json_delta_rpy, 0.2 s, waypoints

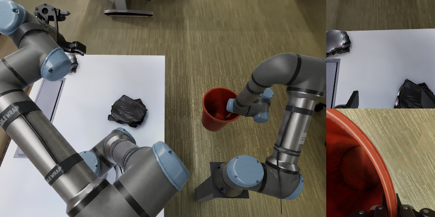R 472 -510 549, 8 14 -99, -49 -86 -16, 13. L 374 361 1206, 49 0 -87, -1 -100 0, 87. Camera -161 9 1763, 48 0 -88, 2 -100 1

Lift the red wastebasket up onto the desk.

{"right": {"position": {"x": 8.5, "y": 27.4, "z": 68.4}, "rotation": {"roll": 0.2, "pitch": 0.6, "yaw": -0.3}, "grip": 0.00}}
